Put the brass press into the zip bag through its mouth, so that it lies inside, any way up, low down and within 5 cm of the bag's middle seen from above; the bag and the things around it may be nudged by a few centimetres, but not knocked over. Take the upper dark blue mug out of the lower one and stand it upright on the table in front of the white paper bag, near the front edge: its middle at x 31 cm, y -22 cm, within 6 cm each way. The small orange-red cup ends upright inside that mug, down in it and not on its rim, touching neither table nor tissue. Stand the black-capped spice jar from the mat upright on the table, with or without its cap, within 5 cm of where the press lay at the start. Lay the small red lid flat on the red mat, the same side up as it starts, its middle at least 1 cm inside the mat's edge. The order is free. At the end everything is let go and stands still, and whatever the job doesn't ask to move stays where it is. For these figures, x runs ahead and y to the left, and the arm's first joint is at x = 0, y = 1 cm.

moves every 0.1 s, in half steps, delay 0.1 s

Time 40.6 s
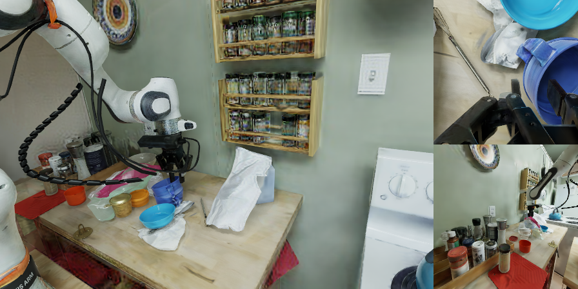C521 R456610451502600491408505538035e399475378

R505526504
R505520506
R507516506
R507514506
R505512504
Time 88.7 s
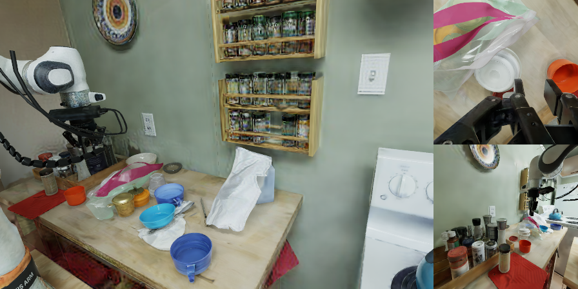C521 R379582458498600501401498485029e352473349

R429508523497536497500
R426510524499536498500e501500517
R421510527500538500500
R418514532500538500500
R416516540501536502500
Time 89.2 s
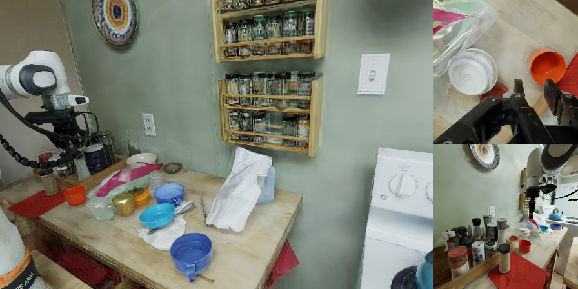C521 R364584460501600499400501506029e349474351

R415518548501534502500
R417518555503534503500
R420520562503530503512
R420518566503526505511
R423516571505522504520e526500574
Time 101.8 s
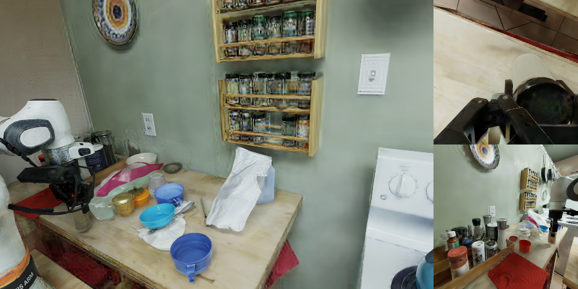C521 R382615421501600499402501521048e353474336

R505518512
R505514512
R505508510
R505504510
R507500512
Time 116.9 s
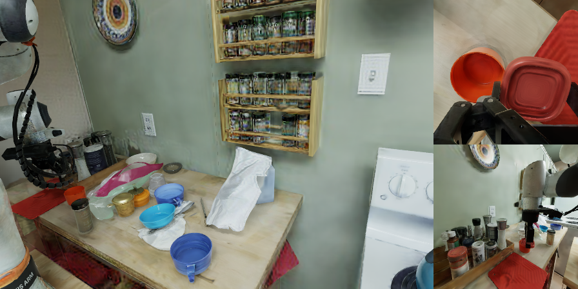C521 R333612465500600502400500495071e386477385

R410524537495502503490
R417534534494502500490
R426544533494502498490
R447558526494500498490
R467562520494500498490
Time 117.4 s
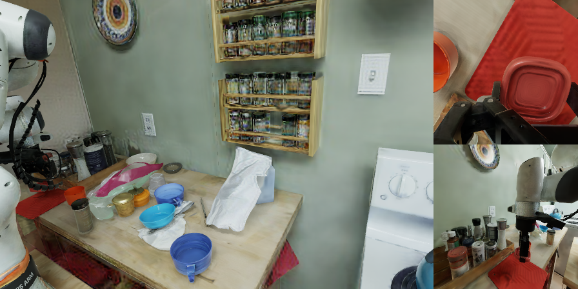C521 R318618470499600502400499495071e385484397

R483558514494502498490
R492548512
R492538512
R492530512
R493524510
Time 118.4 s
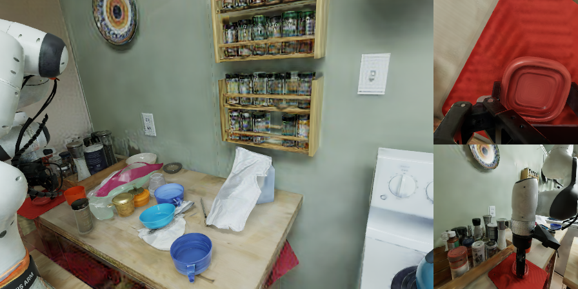C521 R317631470500600500400500496071e383492407

R493508508
R493504510
R493500510
R493500508
R494500507
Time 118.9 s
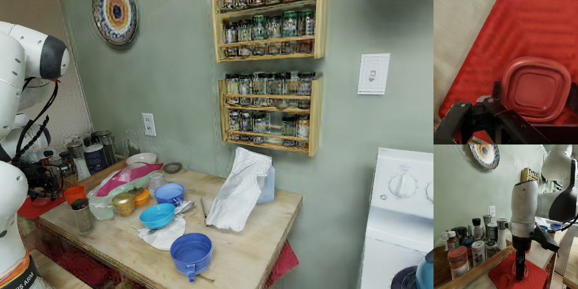C521 R316632471500600500400500496071e383493408

R497502503
hold
hold
hold
R502498499
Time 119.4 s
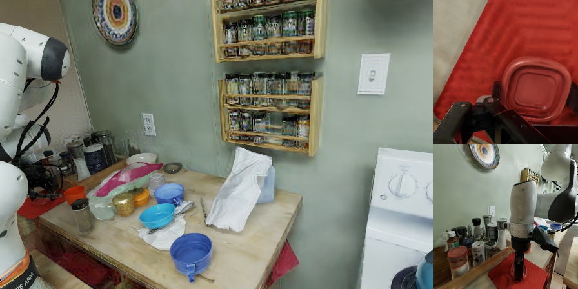C521 R316633472499600500400499496071e383494408

R504498499
R502498499
hold
hold
hold
R501498498500498500517
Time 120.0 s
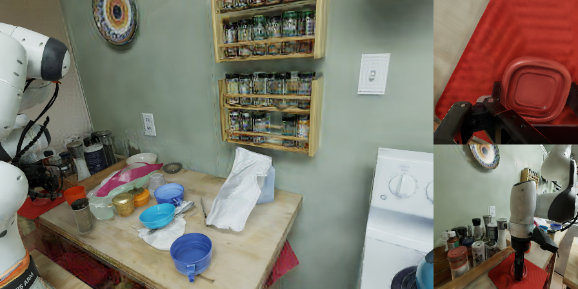C521 R316633472500600500400500496071e383494408

R501498498500498500517
R501498498500500500517
R501498498500500500511
hold
hold
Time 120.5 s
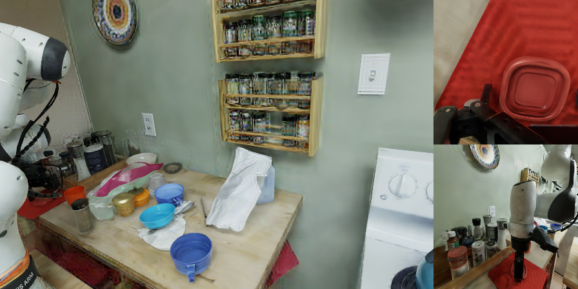C521 R316633472500600500400500496088e383494408

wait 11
R502478499
R502458499
R504422499
R509394496
R527390493
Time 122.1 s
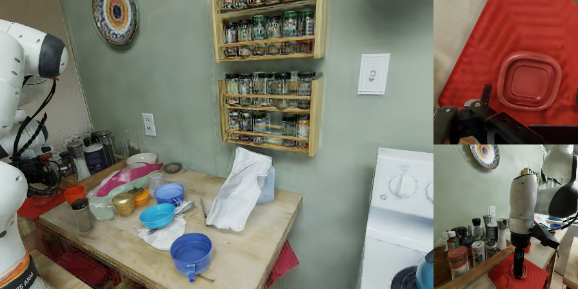C521 R315625472500600500400500497088e383490404

R545396488
R570424483
R587448479
R598472478
R602486478
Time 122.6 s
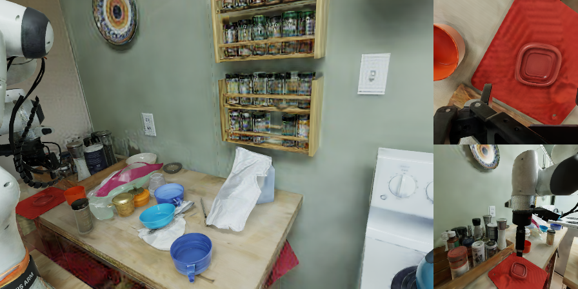C521 R325610471501600499400501497088e385481392

R599492481
R590494484
R563494489503498505500
R555492491505498504500
R545492494505496504500
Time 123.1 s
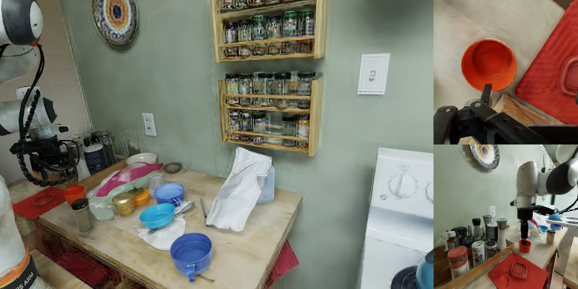C521 R341610468501600497400501497088e386476384

R543492496505498504500
R540492499505498504500
R527494501505498504500
R522494504505498504500
R517494505505498506500
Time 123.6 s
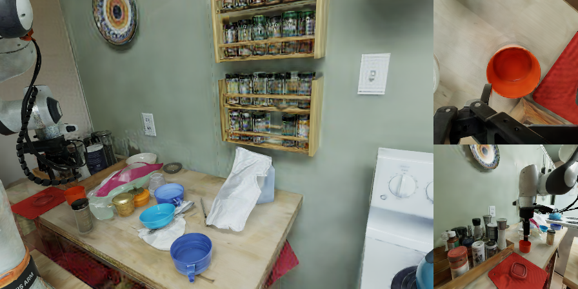C521 R348609466502600497400502496088e385474380

R517494505505498506500
R519494507505498506500
R519494507505498506500
R517494507507498506500
R510494507507498504500
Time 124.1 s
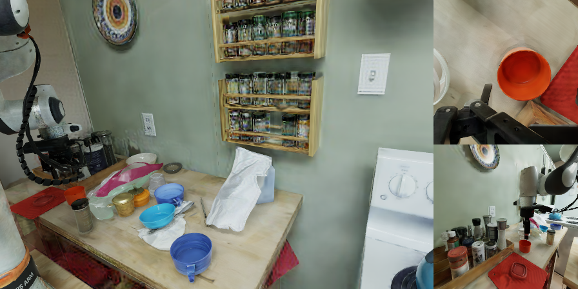C521 R352609465501600497400501496088e385474378

R506494508505498504500
R502494509505498504500
R499494510505498504500
R499496510505500506500
R499496510505500506500
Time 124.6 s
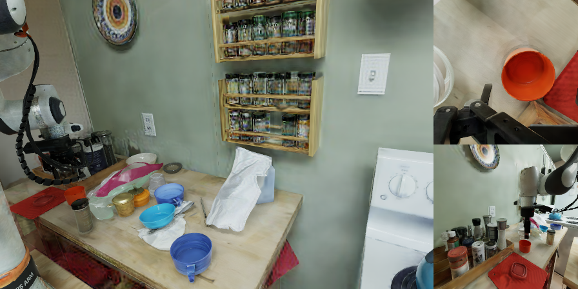C521 R353609465501600498400501496088e384473377

R500496508
R501498504
hold
hold
hold
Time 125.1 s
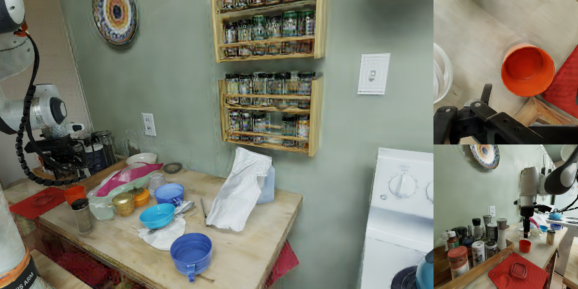C521 R353608466499600499400499496088e384473377

R498516499
R498534499
R496550499
R495560503
R489554503
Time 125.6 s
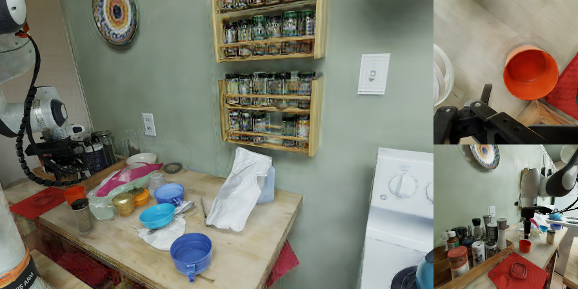C521 R354611466500600500400500495088e385473378

R486552504
R488548505
R490546505
R490540507
R490536507
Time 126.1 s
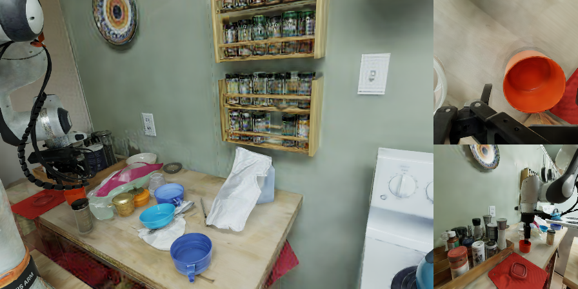C521 R354617465499600500400499495088e389476383

R490536507
R490536507
R491536508
R491534508
R491528510
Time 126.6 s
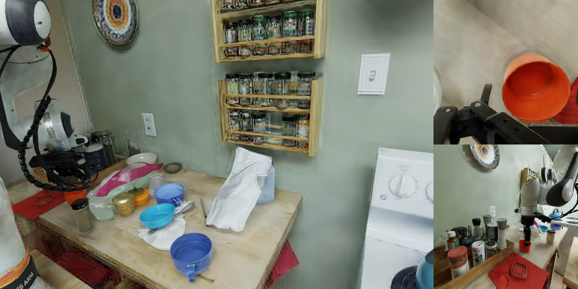C521 R353621465499600500400499495088e390477386

R491524510
R491520510
R491518510
R491516510
R491516510
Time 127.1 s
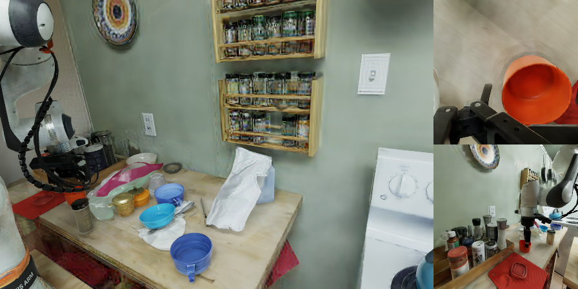C521 R353622465499600500400499495088e391478387

R491516510
R494512507
R499508504
hold
hold
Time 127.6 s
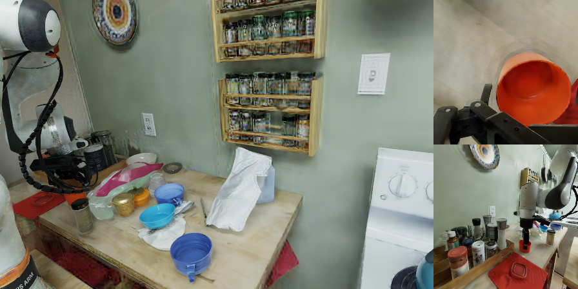C521 R352625466498600500400498496088e392480390

R502496499
R503494497
R503496497
R503496497
R503496497
R502496499
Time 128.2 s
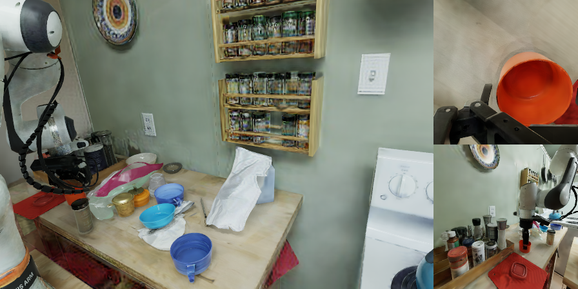C521 R352625466499600499400499496088e393480391

R502494499
R502494499
R502496499501500498460
R501496498501500498460
R501498498501500498460
R499500498500500500460
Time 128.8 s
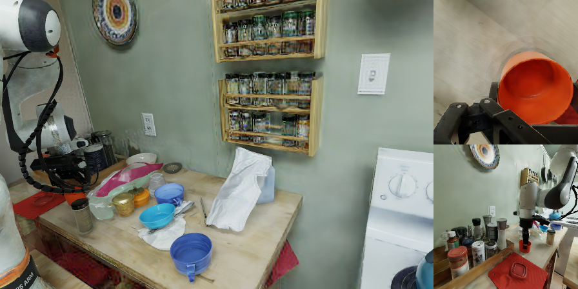C521 R352624466499600499400499496074e392480390

R501500498500500500460
R501502498500500500460
R501502498500500500460
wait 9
R500478500
R500456500
R503422497
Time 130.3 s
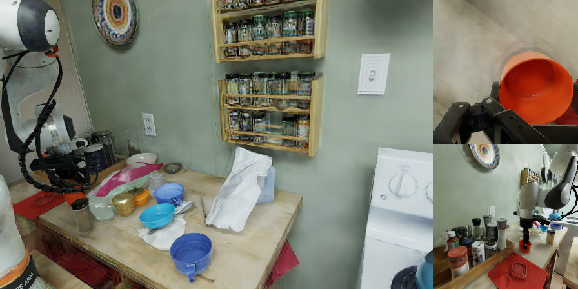C521 R352623466500600500400500496073e391479389

R508396494
R522386481
R534390470
R547404453
R556416443502496494490
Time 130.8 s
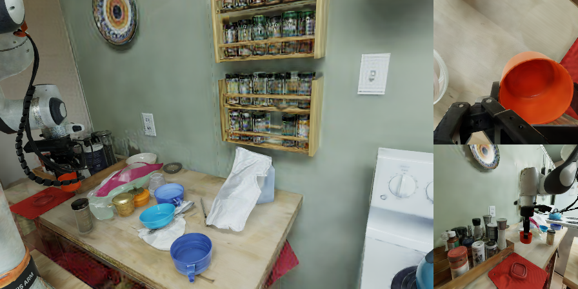C521 R353605465497600498400497497073e380472373

R563424439504496495490
R565426440504496495490
R565430440505496497490
R561434439504496499490
R562446437504498499490
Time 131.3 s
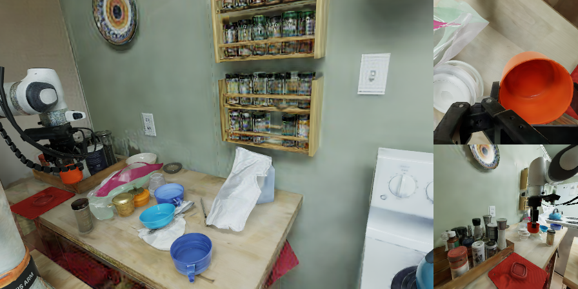C521 R363594455500600498400500497073e363470353

R564454437504502501490
R566468438503506503490
R568478438503508505490
R569488441503508505490
R569494441503508505490
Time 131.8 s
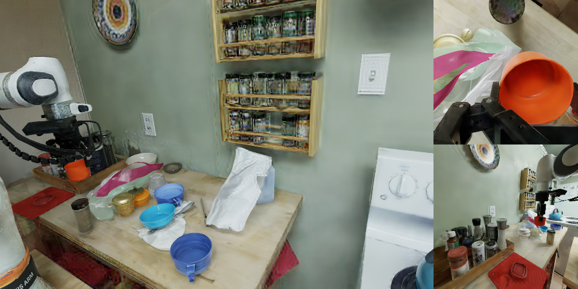C521 R379587443502600498400502503073e354473337

R567496442503510505490
R567496442503510505490
R568498445503510505490
R572498446503510505490e482516470
R576500445503510505490e482514476
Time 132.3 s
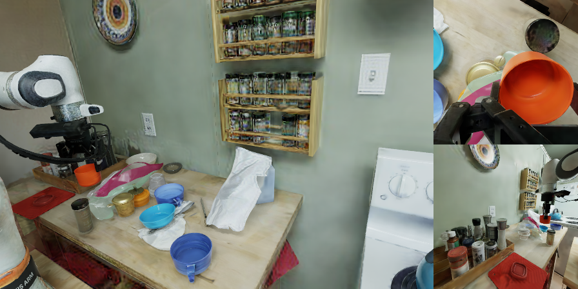C521 R391587433502600498401502511073e351476330

R578500446503510505490
R583502445501508502490
R585504443500508500490
R586506446500508500490
R586508446500508500490
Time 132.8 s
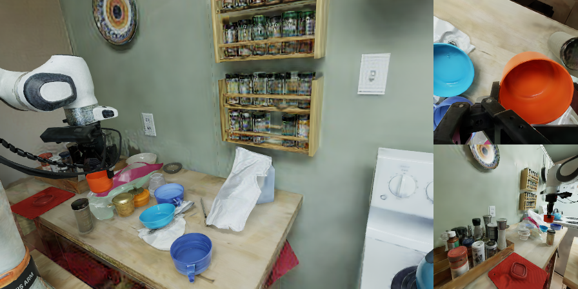C521 R405588423500600500402500521073e349477327

R588510448500508500490
R590512449502508501490
R591516451502508501490
R591518453502508501490
R592522456502508501490
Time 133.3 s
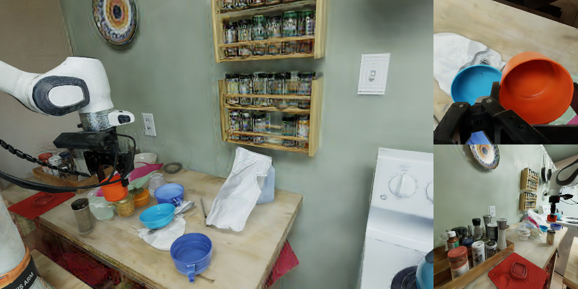C521 R421590411500600499405500530073e348477331

R591526458502508501490
R593530458500508500490
R593532458499508502490
R593532458499508502490
R593532458501508502490
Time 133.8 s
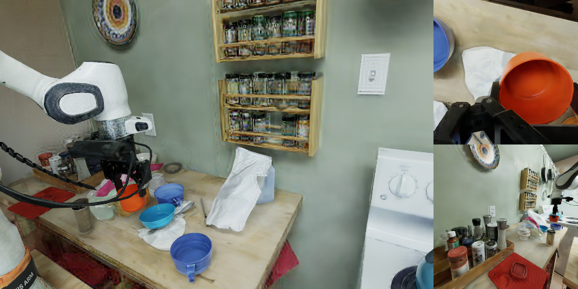C521 R435594403501600499407501537073e350475336

R595532459501508502490
R597530459501508504490
R601530460501508504490
R602530463501508504490
R605532462501508504490
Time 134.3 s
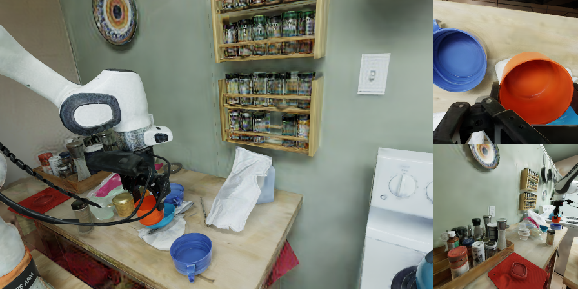C521 R450599393501600500411501546073e361471344

R600532462499506504490
R581526473
R573526477501502502490
R566522482501502502490
R564522479
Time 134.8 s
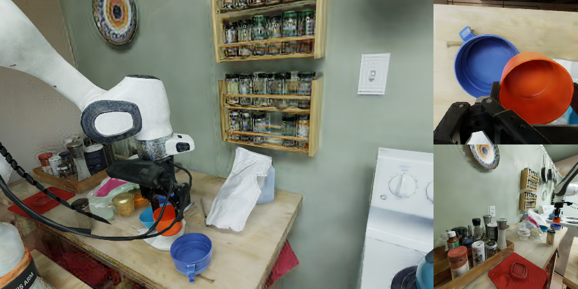C521 R461602387500600499414501551073e371468349

R560520480499502502490
R548516487
R543516488
R540514491
R541514489502500501490
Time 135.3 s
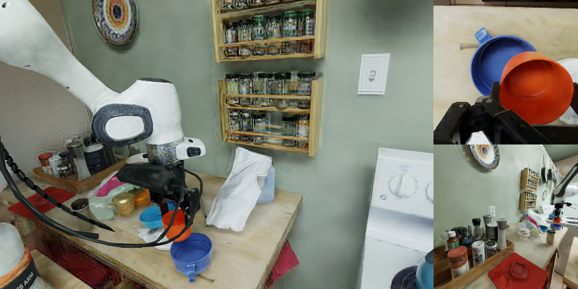C521 R467604384500600499415500553073e378468351

R541514487
R541514487
R541514487
R536514490
R531512492
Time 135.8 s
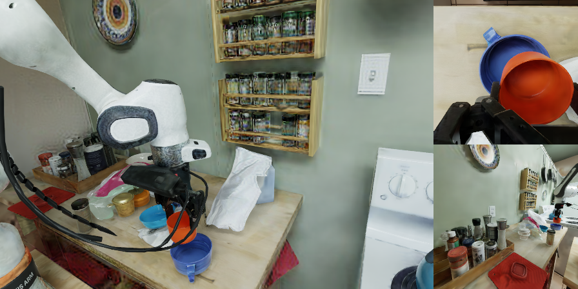C521 R470604383500600500416500555073e381468352

R526512495
R524510495
R524510495
R524510495
R520510495
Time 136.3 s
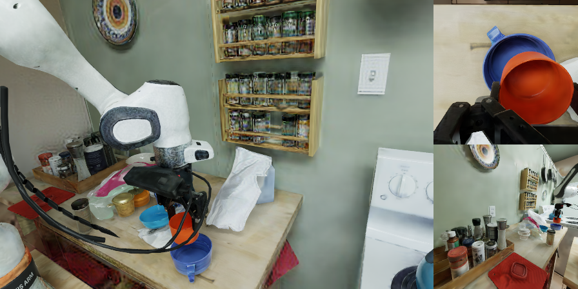C521 R471605382500600500416500554073e382468352

R513508498
R506504500
hold
hold
R498496501
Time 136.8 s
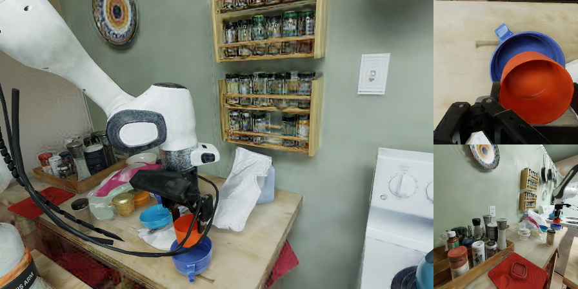C521 R474606382499600500415499553073e386468353

R496496501
R496496501
R496496501
R496496501
R496496501
R496496499
R496498499
R496498499
R496500499
R494500498
R494502498
R494502498
hold
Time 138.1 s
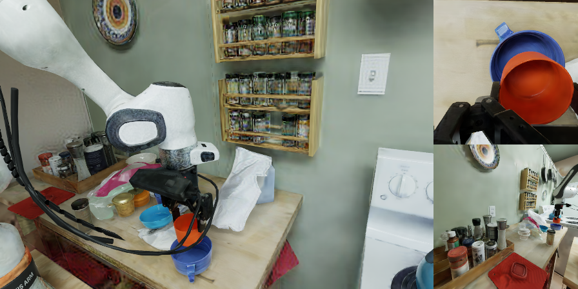C521 R474606382500600500415500553073e385468353

hold
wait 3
R500516500
R500534500
R502550501
R503562503
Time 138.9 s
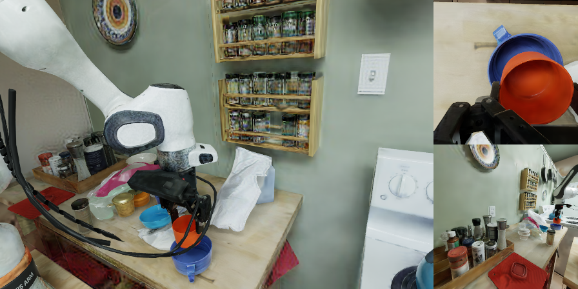C521 R473607382500600500415500553073e386468353

R507554504
R510552503
R512548503
R512546501
R510540501
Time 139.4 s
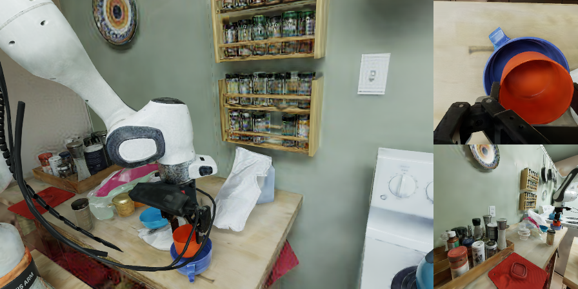C521 R472615382500600500415500553073e392469355

R510536501
R510532501
R510532501
R510532501
R508534500
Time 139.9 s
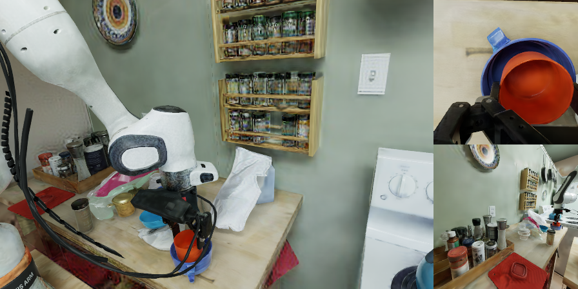C521 R472619382500600500415500553073e396469355

R509528498
R509522498
R509518498
R511514499
R511512499
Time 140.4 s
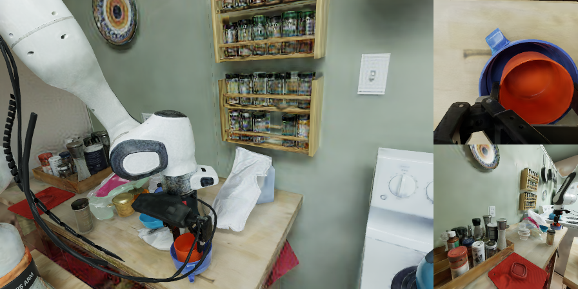C521 R472621382499600500415500553073e399470356

R508512500
R508508500
R508504502
R508500502
R506498502
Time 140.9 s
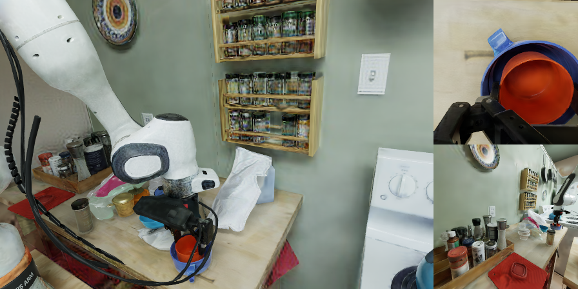C521 R473623382500600500415500553073e401470356

hold
hold
hold
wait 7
R496500499500502500514
R496500499500502500509
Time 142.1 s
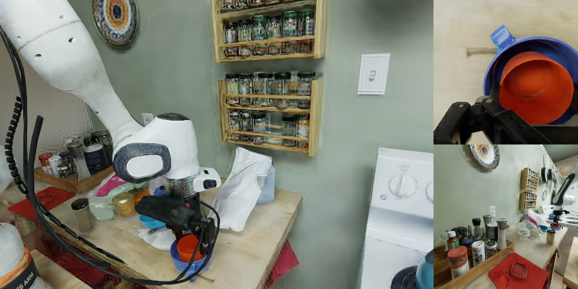C521 R474622382500600500415500553073e401471357

R496500499500502500509
hold
hold
hold
hold
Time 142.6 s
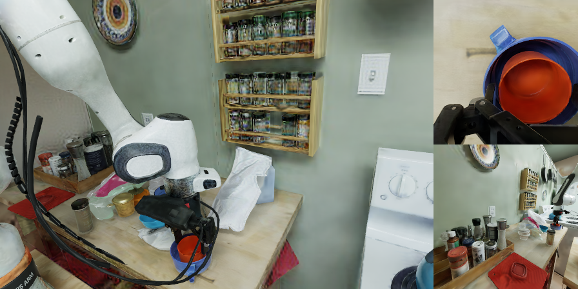C521 R473623382500600500416500554081e401470356

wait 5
R502478501
R502458501
R500422500
R501394502
R503374505
R502364507
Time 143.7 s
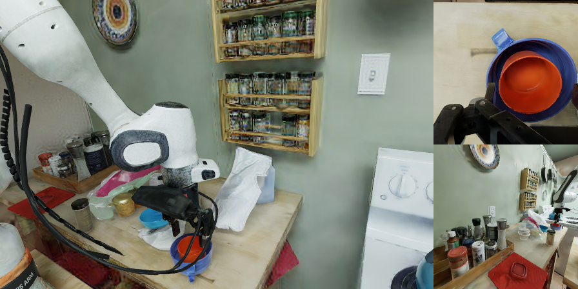C521 R473614381499600498416500554081e393469355

R500382508
R499404510
R499442512
R498470514505498504500
R499488516505498504500
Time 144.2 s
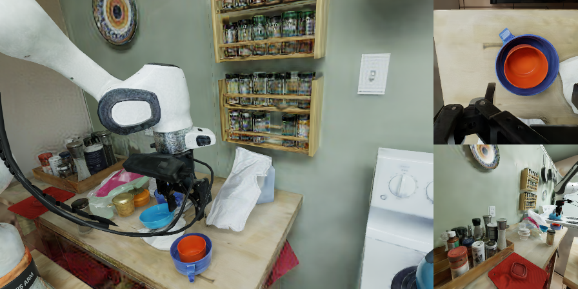C521 R473596380501600497416503555081e376468351

R501496517505496504500
R503498518505496504500
R503498518505496504500
R504498516505498504500
R505498512
